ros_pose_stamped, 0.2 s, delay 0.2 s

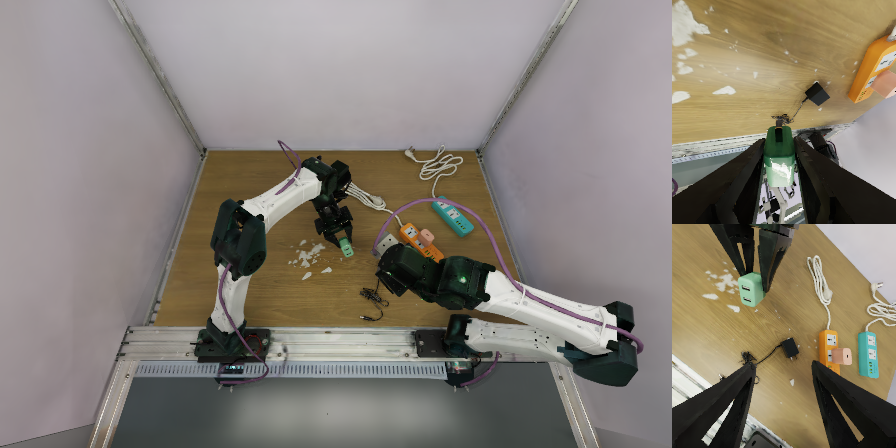R 167 -118 192, 60 24 -77, 63 -73 26, 56. L 257 -3 129, -37 -38 -85, 34 -90 26, 26. Camera -114 17 849, 51 0 -86, 1 -100 0
right_pose: {position: {x: 0.1666, y: -0.1183, z: 0.1917}, orientation: {x: 0.866, y: 0.367, z: 0.341, w: 0.007}}
right_gripper: {position: 0.0560}
left_pose: {position: {x: 0.2567, y: -0.0028, z: 0.1288}, orientation: {x: 0.951, y: 0.138, z: -0.220, w: 0.169}}
left_gripper: {position: 0.0261}

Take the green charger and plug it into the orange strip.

right_pose: {position: {x: 0.1707, y: -0.0966, z: 0.1898}, orientation: {x: 0.850, y: 0.326, z: 0.414, w: 0.022}}
right_gripper: {position: 0.0572}
left_pose: {position: {x: 0.2498, y: -0.0456, z: 0.1389}, orientation: {x: 0.920, y: 0.193, z: -0.265, w: 0.217}}
left_gripper: {position: 0.0129}
